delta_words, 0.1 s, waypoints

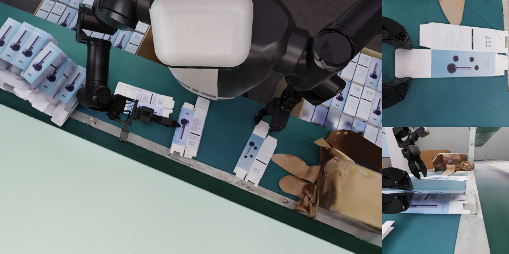R -50 971 187, 91 33 -24, -32 94 8, 3. L 317 1006 190, -17 93 -31, -88 0 48, 52. Camera 1015, 0 98 18, 100 0 0

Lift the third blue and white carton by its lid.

R left 2 down 12 away 3 tipaway 2 tipleft 6 open 14 L right 3 up 6 away 2 tipaway 1 close 5
